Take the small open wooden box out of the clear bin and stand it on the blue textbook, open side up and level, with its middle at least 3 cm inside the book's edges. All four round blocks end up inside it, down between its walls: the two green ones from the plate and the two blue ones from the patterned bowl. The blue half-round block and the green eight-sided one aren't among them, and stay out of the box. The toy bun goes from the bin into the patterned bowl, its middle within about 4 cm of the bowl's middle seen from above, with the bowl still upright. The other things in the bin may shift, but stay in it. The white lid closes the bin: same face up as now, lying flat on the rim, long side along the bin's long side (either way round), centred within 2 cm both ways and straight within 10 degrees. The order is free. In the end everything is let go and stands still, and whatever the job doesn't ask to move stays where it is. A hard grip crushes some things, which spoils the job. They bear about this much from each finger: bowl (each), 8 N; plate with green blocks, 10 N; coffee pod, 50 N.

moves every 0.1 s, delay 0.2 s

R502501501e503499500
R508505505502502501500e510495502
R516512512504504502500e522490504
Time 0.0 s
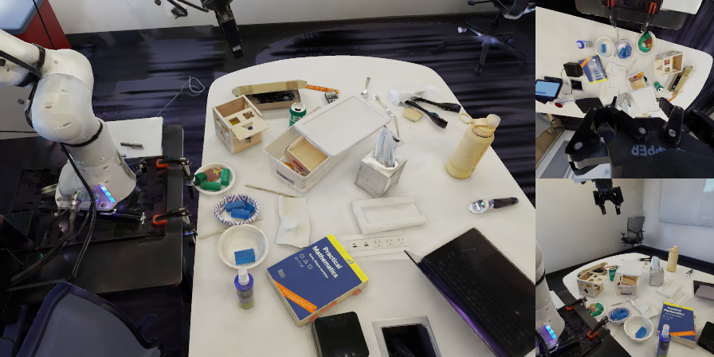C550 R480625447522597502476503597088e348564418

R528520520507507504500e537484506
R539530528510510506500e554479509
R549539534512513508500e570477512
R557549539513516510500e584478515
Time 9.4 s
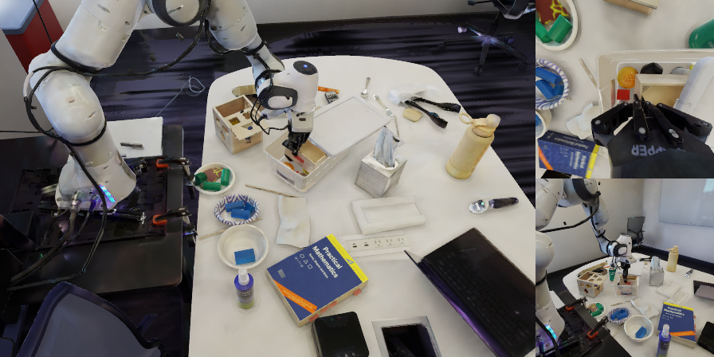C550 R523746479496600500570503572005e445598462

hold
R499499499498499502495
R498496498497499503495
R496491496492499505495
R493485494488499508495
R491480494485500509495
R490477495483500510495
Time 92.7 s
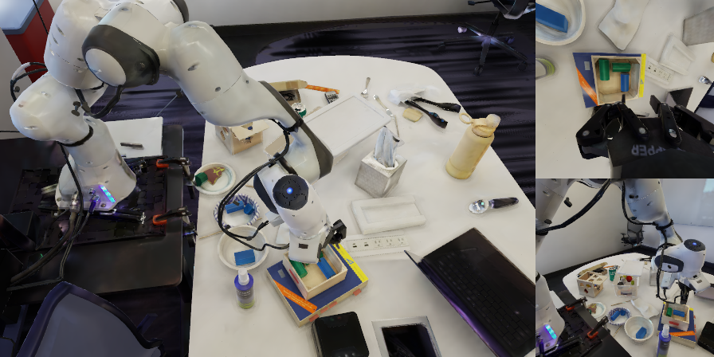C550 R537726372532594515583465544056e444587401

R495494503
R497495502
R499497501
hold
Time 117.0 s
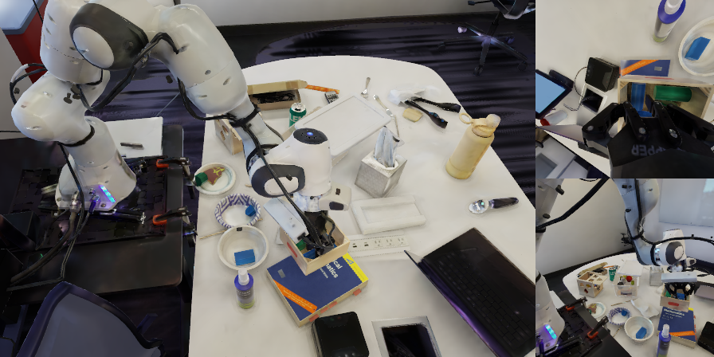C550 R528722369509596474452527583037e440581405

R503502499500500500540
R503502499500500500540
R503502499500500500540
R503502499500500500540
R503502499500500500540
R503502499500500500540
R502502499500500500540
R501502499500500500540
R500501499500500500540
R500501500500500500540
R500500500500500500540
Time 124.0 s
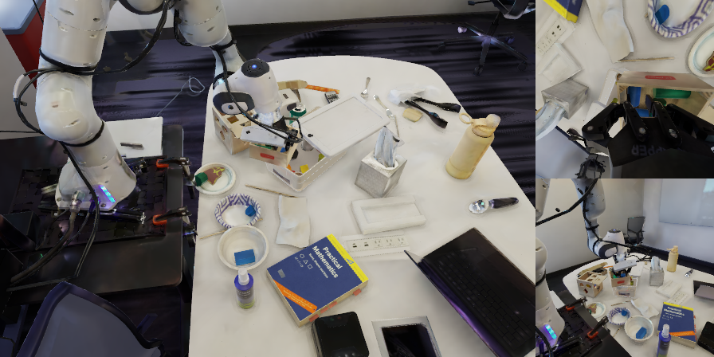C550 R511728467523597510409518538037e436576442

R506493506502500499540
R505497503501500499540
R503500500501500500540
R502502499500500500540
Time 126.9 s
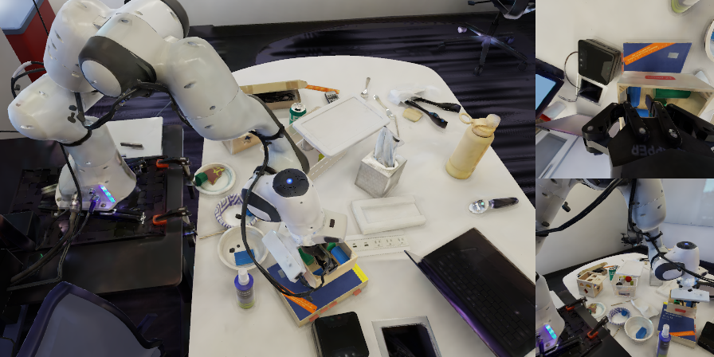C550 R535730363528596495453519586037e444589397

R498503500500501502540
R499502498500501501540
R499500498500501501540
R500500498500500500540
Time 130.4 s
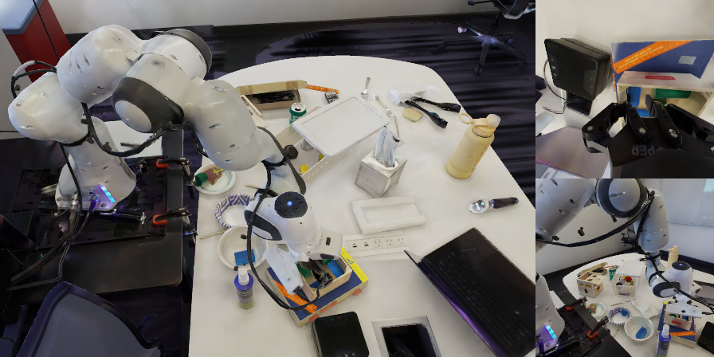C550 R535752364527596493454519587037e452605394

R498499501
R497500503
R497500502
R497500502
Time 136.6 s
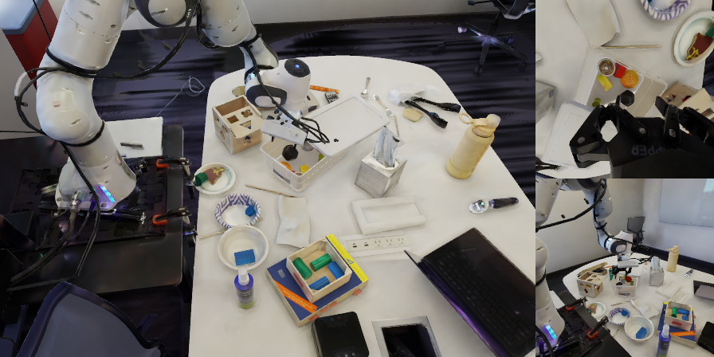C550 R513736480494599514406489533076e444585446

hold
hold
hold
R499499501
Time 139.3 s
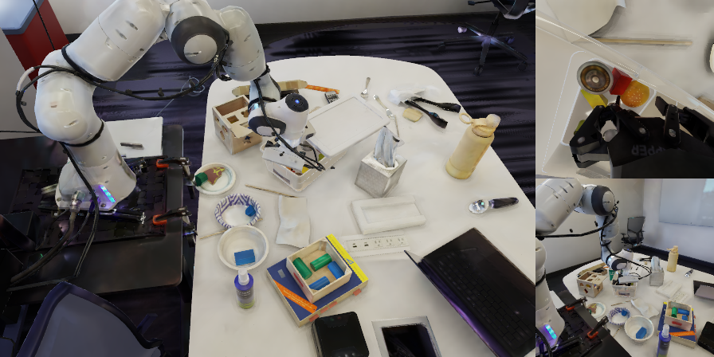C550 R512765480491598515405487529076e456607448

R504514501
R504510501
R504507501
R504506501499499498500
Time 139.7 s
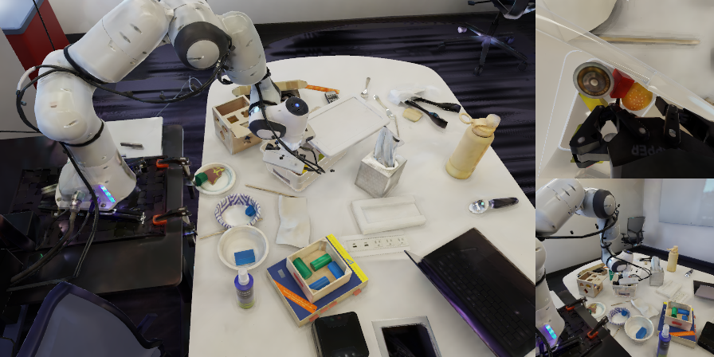C550 R512768481491598515405487530076e457610448

R505506500499499497500
R506507500497500496500
R506507499496500495500
R505507499495500495500
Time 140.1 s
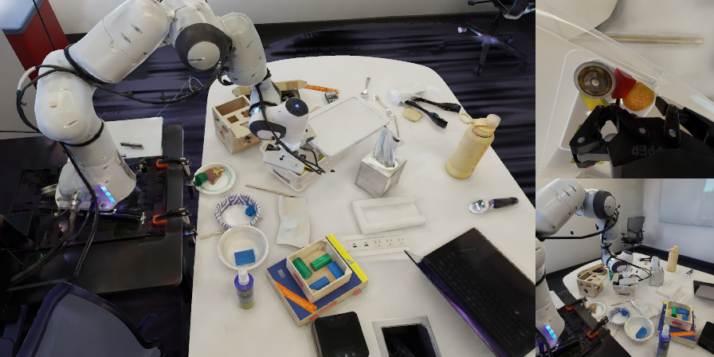C550 R513769480492599515405488530076e457610448

R506507498494500494500
R505507497494501495500
R504507496494501496500
R502508496494502497500
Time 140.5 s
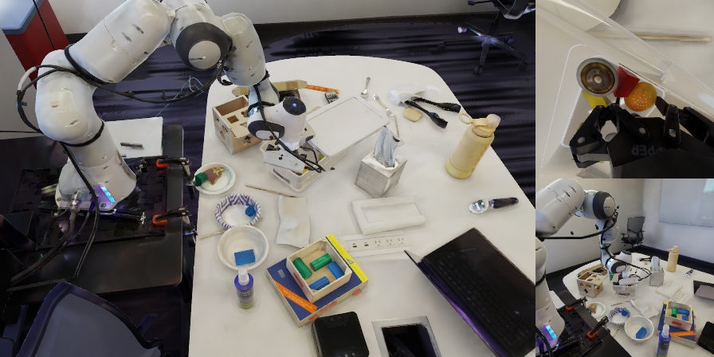C550 R514769481496599514405492529076e457611450

R501508495495502497500
R501508495496502498500
R501508495496502498500
R500508495496502498500
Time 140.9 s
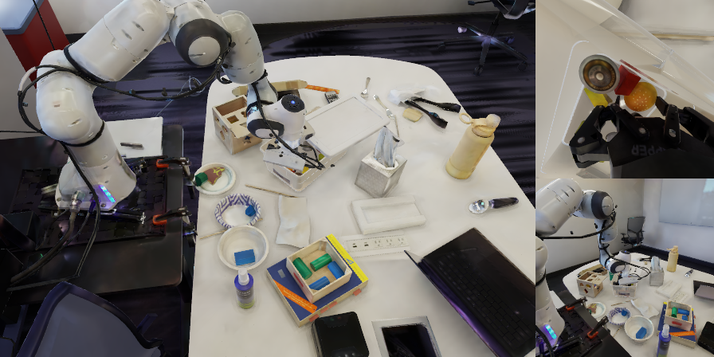C550 R515769481497599512404494528076e456611452

R500508495496502498500
R500508495497502498500
R500508495497502498500
R500508495497502498500
R499508495497502499500
R499508495497502499500
R499500497498501500500
R500491500500499500500
R499491500500497501500
R498492501501495502500
R496492501501492504500
R495492501501490505500
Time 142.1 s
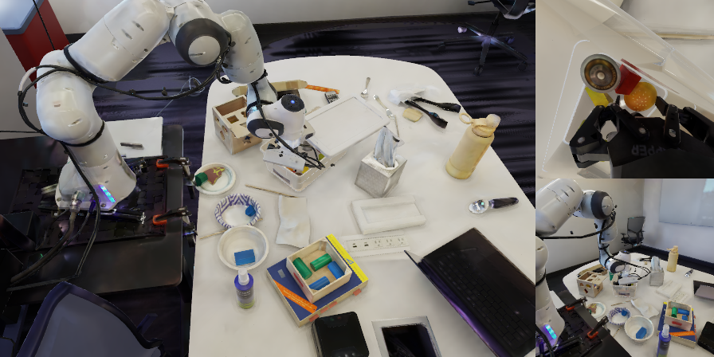C550 R515769481498599511404495528076e456611452

R496495501501491505500
R497497501501493504500
R498502500500494503500
R498505500500495503500
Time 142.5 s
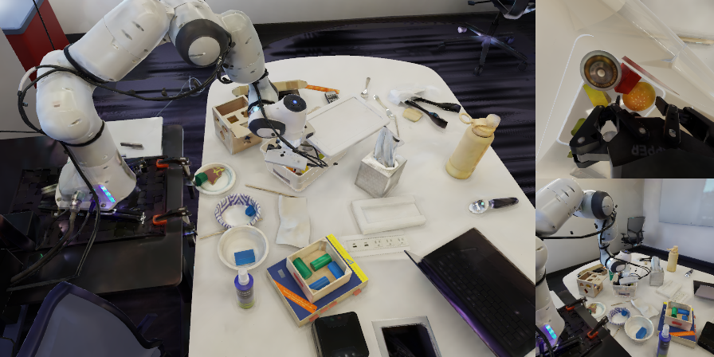C550 R514769482495599512403492523076e457611452

R498506500500496502500
R499504500500497502500
R500502501500497502500
R501500501500497502500
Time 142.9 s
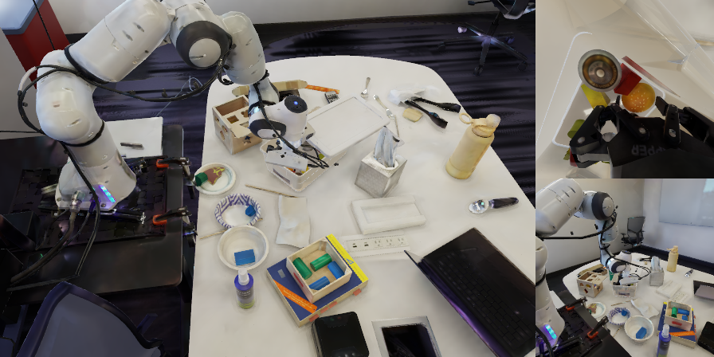C550 R514770482494599512403491521076e457612451

R501499501500497502500
R501499502500497501500
R503499502
R505500504500499499500
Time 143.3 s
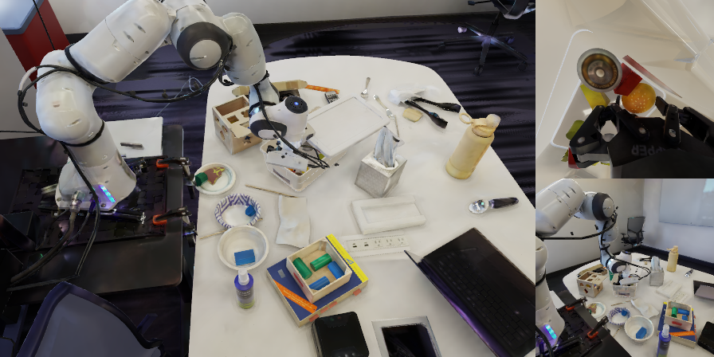C550 R514770482493599512402491520076e457612451

R506500505
R506500505500500498500
R506501505
R505501503
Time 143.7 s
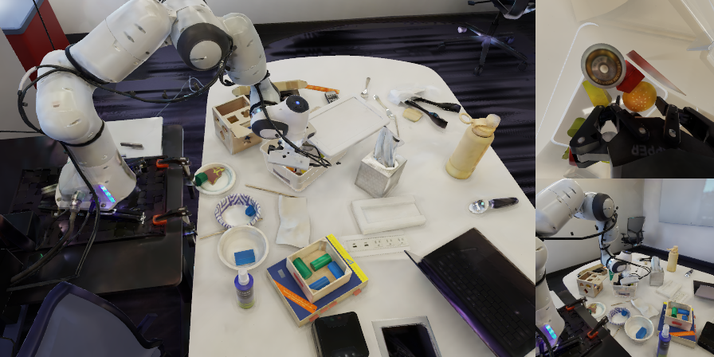C550 R515770483494599512402492519076e457613451

R504501502
R502501501
R502501501
hold
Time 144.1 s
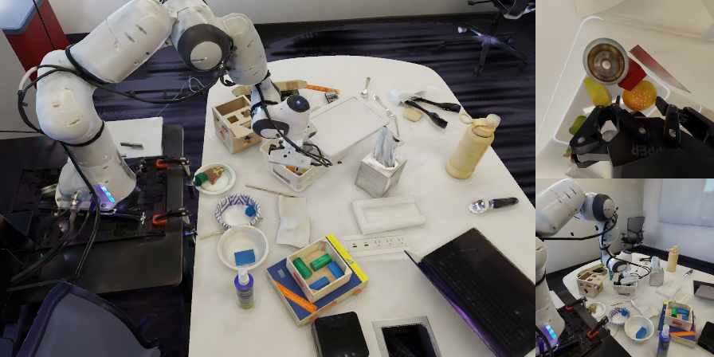C550 R516770483494599512402492519076e457613451

hold
hold
hold
hold
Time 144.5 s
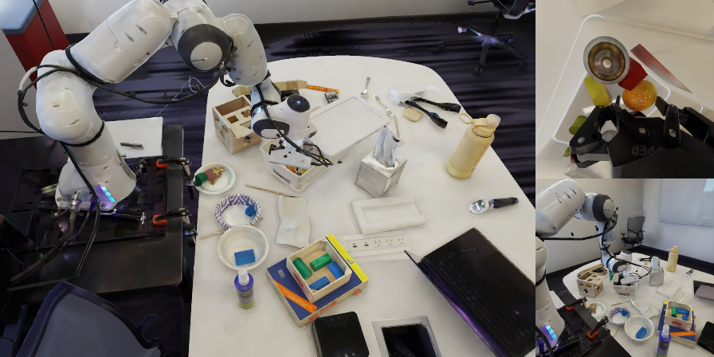C550 R517770483494599512402492518076e457613451

hold
hold
hold
hold
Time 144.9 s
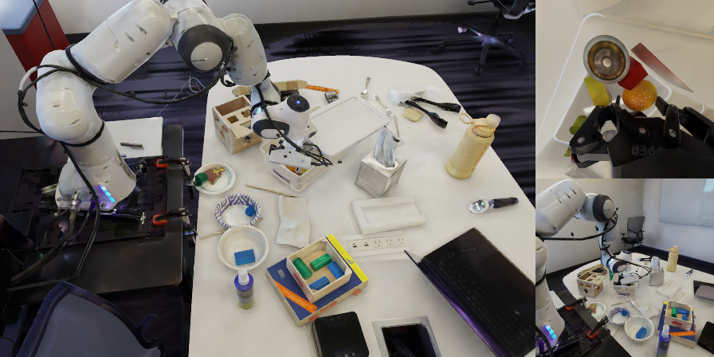C550 R517770484495599512402493519076e457614452

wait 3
R499500498499499499500
R499500498
R498500497498498499500
R497500496497497498500
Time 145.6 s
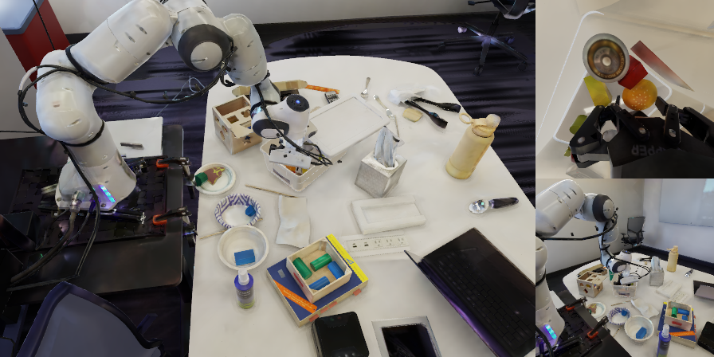C550 R517770484496599512402493519076e457614452

R497499495497496498500
R496499496497496498500
R496500496497497499500
R496501496
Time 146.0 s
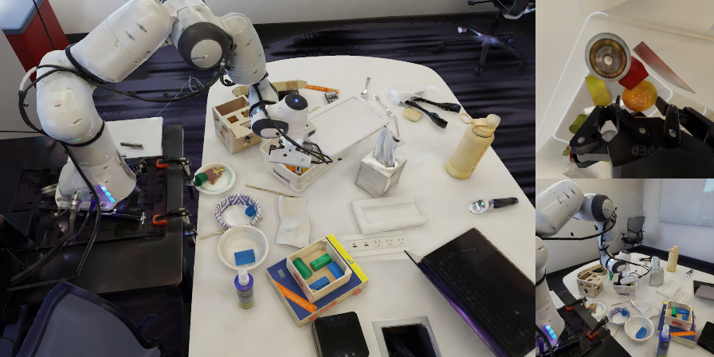C550 R517771483497600509401496516076e457614453

R496501497
R497500497
R497500498
R497500498
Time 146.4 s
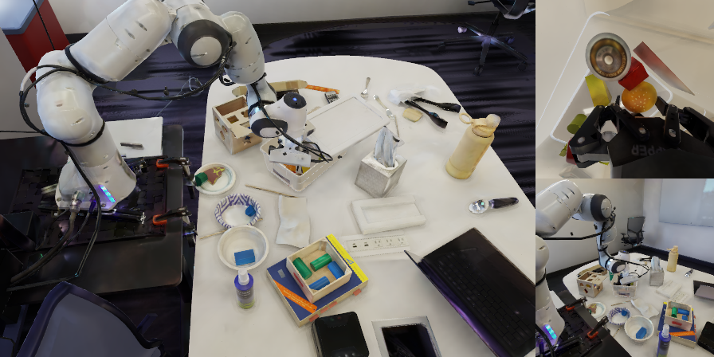C550 R517771483498600507401497514076e456614455

R497500498
R497500498
R497500498
R497500498
R497500498
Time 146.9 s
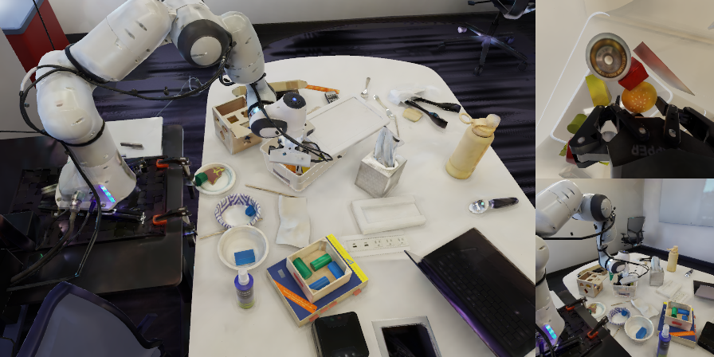C550 R517771483498600507401497514076e456614455

R497500498500500500460
R497500498500500500460
R496500498500500501460
R495501499500500501460
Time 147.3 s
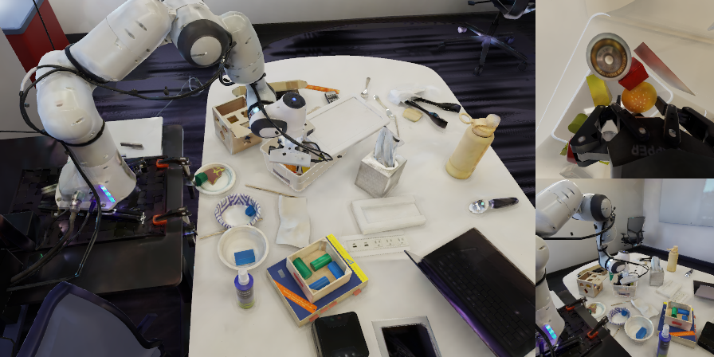C550 R517771483499600507401498514072e456614455

R496501500500500501460
R496501500500500501460
R496501500
R497501500
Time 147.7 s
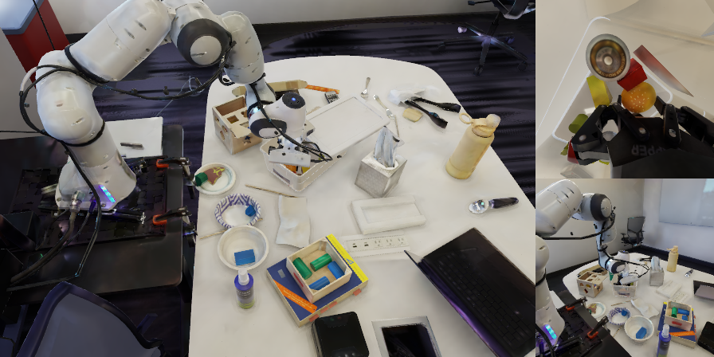C550 R517771482499600507401498514070e456613455

R497501500
R497501500
R497495500
R497489500
R497482500
R499475501
R501465503
R502457504
R502445504
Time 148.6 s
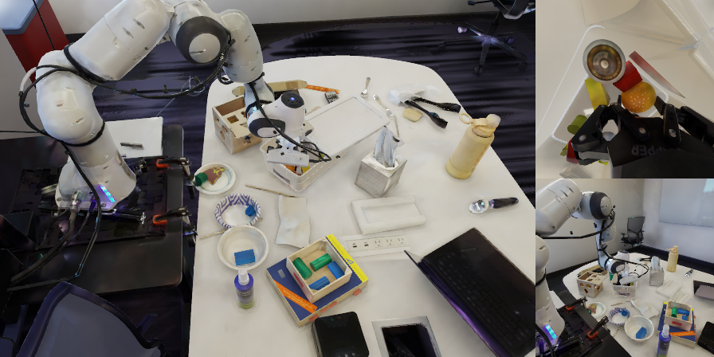C550 R516769481498600507401497515070e455611455

R501435504
R500426503
R498421503
R497420502
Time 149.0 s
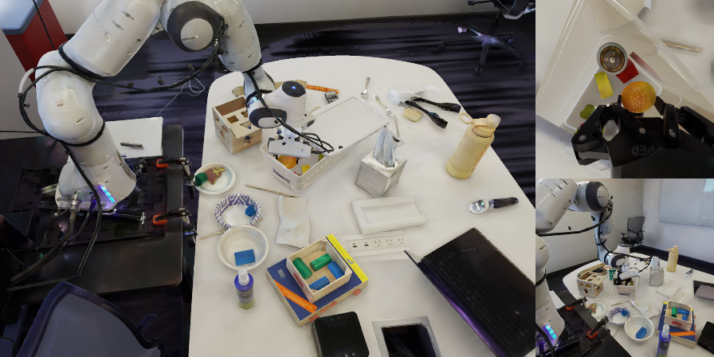C550 R517758482499600507401498515070e452602454

R496421502
R495429502
R495437502
R496456502
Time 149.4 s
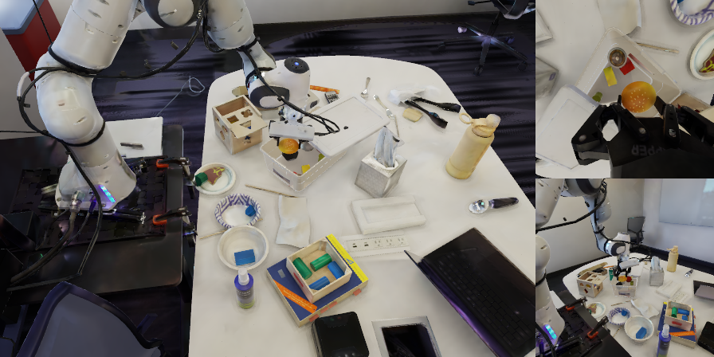C550 R517738482499600507401498515070e444589451

R497473502
R498485502
R500491503
R502492504
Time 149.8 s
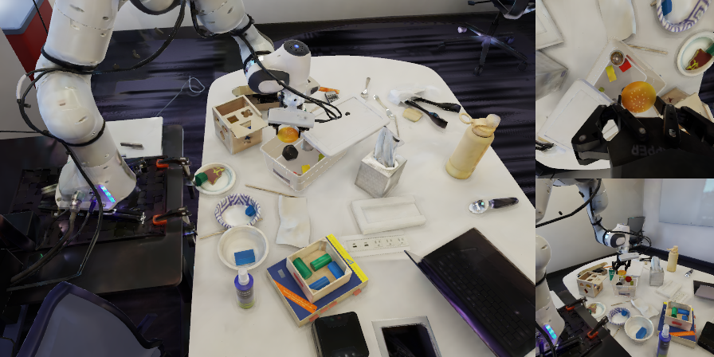C550 R516727482498600507401497515070e438581449

R504491505
R504491504
R504492504
R503494502
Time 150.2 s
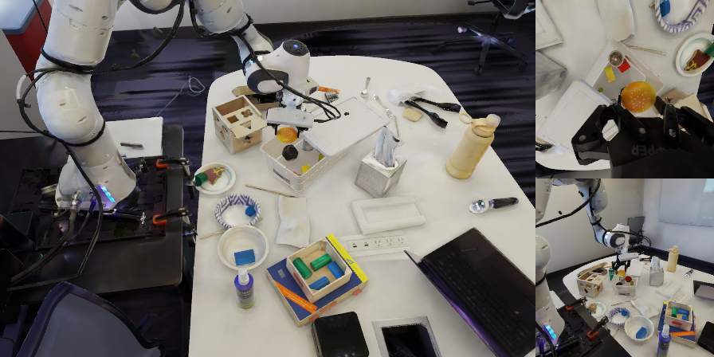C550 R515727482498600507401497515070e438581449

R503497501
hold
R501502500
R500503500
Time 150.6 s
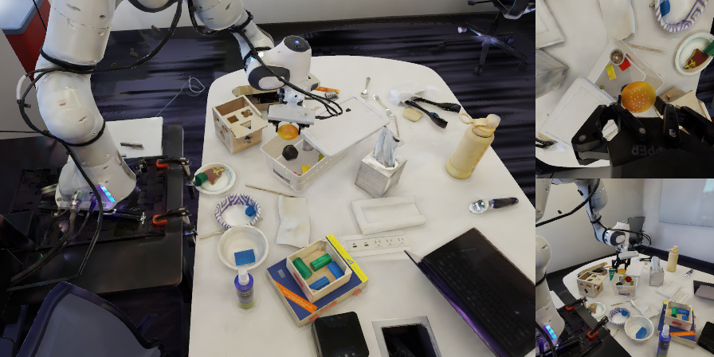C550 R516724482498600507401497514070e437580449

R500503500
R500503500
R500503500
R500503500
R500503500
R500503500
R501502500
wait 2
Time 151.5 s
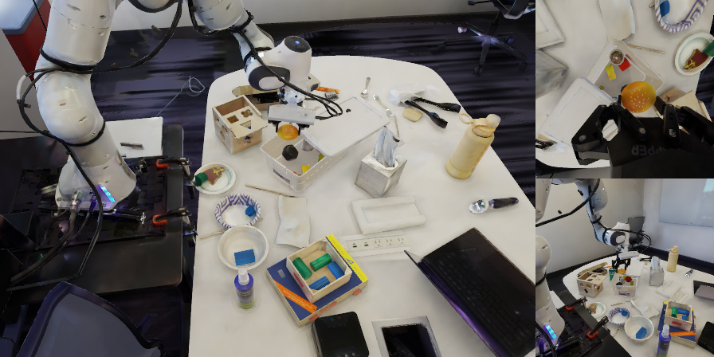C550 R516725482498600507401497514070e437580449

R502500501
R502500501
hold
R500504491500503499490e501500497
R493513467498510499490e503499489
R481526433496522498490e505496477
R462537401495534498490e506494464
R440541383495543498490e505491453
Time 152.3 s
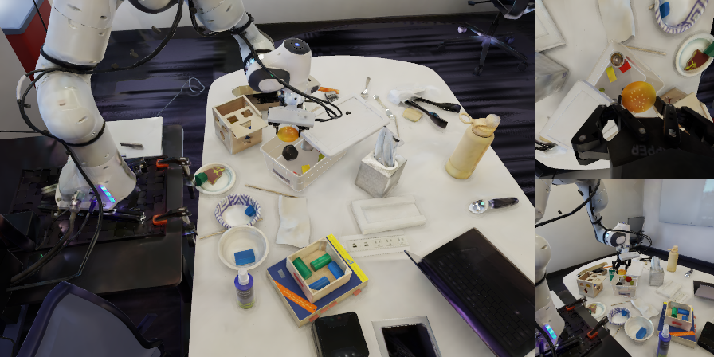C550 R516726479499600506402497518070e438580447

R447527415497533498490e501491462
R432520425500535498490e497488460
R423511439502537497490e492486460
R412505445503540496490e488484458
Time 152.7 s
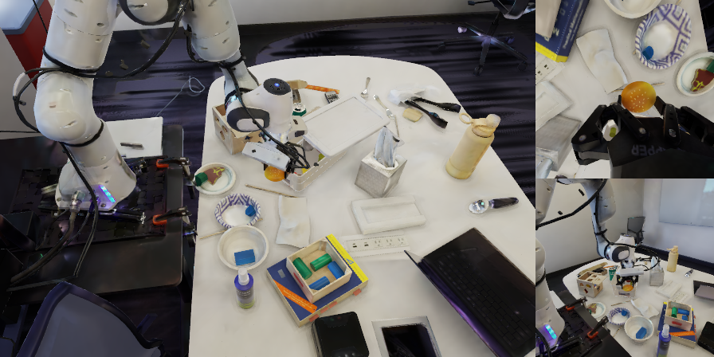C550 R504739447501600499413501550070e441580437

R413498456504536497490e485482460
R431490473505528497490e483482468
R458485490504518498490e483483480
R480484501503511498490
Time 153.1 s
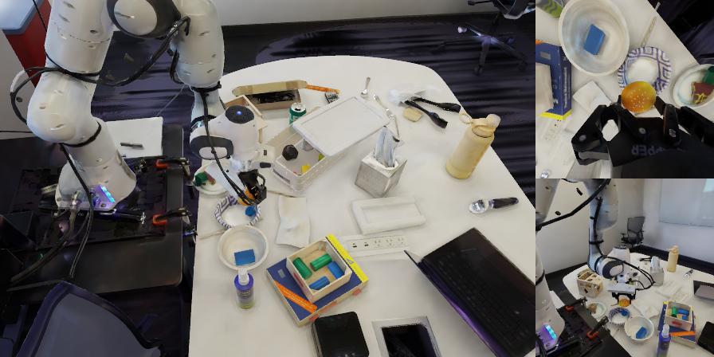C550 R482746429503600499435503576070e442580428

R493484506502506498490
R497486507502504498490
R497488505502504498490
R496489504501504499490
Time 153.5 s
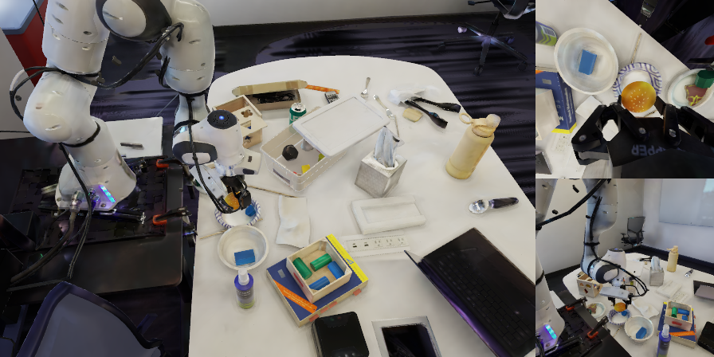C550 R475745427504600501442502582070e441578424

R496490503501503499490
R497493501
R498495500
hold
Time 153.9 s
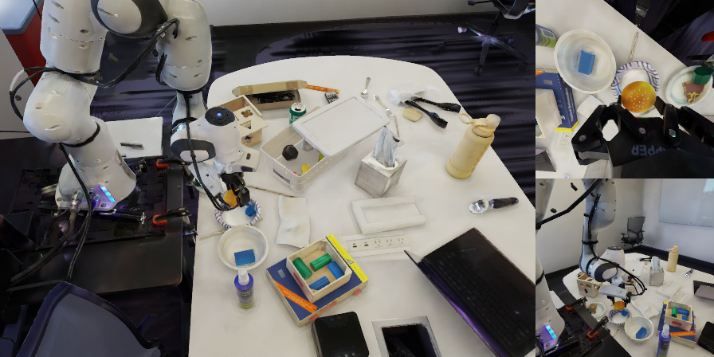C550 R474742428505600501445502583070e439576424

hold
R501502500
R501503501
R501503501
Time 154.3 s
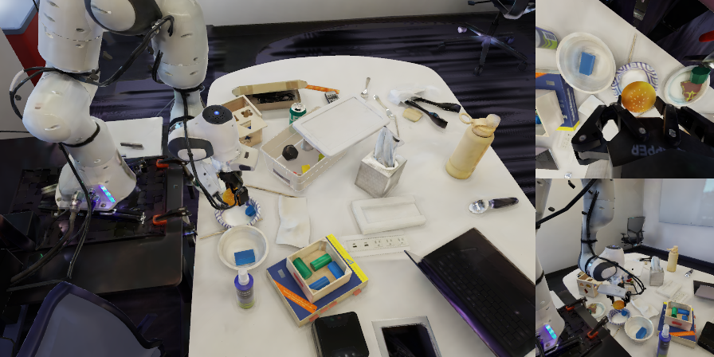C550 R473741428505600502445502584070e437575423

R501503500
R501503500
R501503500
R501503500
R501503500
R501503500
R501503500
R501502500
R501501500
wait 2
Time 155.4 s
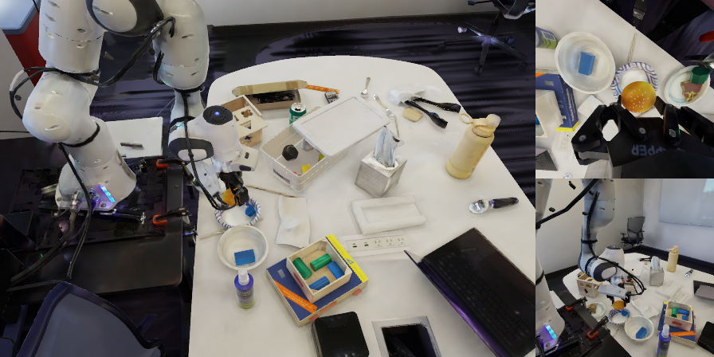C550 R473742428505600502445501584070e438576423

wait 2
R500508501
R500517501
R499531503
R499543503
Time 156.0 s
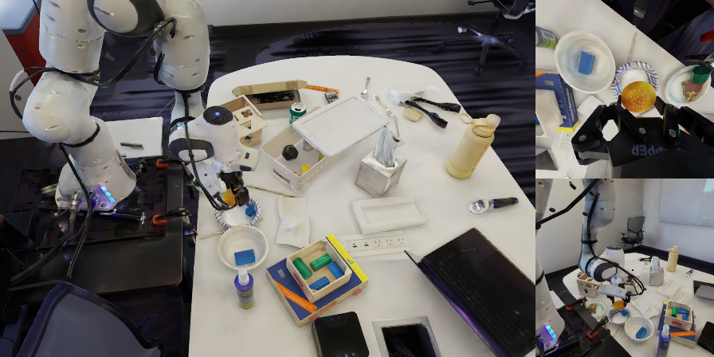C550 R474742428505600502445501584070e439577424

R499537502
R500539501
R501536499
R502533498
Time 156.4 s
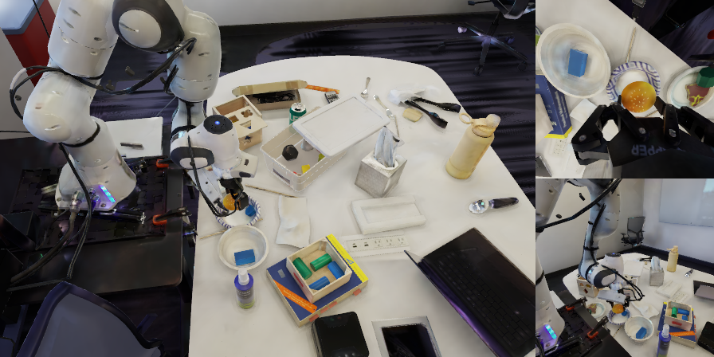C550 R473751430505600503444501583070e446584424

R502524497
R502521496
R502518496
R502516496
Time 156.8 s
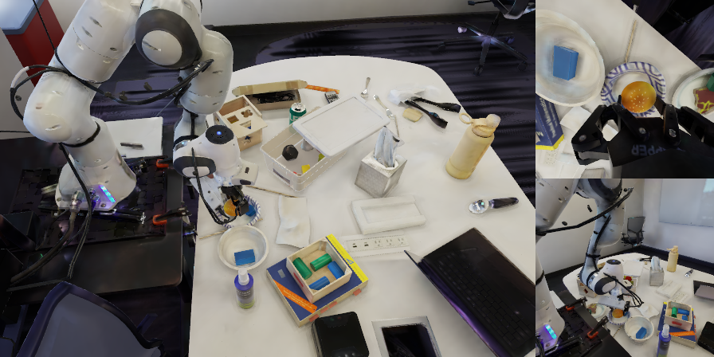C550 R473759430505600503444500583070e453593425

R502515496
R501513496
R501512495
R501512495
